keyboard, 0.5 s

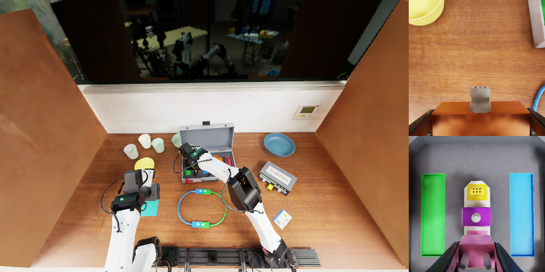R -64 792 500, -4 89 46, 100 1 7, 24. L -261 705 317, -1 82 57, 100 0 1, 64. Camera 878, -2 74 68, 100 2 0

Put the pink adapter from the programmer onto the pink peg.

R> f3 x24 L> x42
